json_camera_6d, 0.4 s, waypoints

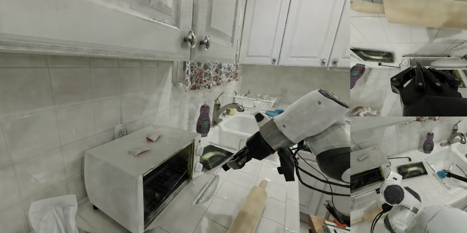R 172 169 598, -57 61 55, -55 22 -81, 0. Camera 471, 4 -96 -29
{"arm": {"position": [0.172, 0.169, 0.598], "rotation": [0.611, 0.763, -0.210, -0.550, 0.218, -0.806], "gripper": 0.000}}

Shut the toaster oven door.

{"arm": {"position": [0.111, 0.115, 0.625], "rotation": [0.573, 0.802, -0.169, -0.549, 0.223, -0.805], "gripper": 0.000}}
